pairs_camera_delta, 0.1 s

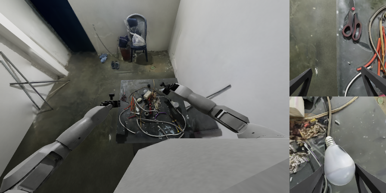R 235 -69 949, -17 6 98, 62 -77 15, 52. L -314 73 863, -4 -2 100, 100 -5 4, 89. Base. Head -17 63. Camera 923, 0 -46 -89

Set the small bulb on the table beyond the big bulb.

R: position x=+23 y=-11 z=+4 rotation rx=-0.1 ry=+3.9 rz=+7.6 grip=-5 | L: position x=+0 y=+0 z=+0 grip=+1 | base forward=+0 left=+0 turn_left=+0.0
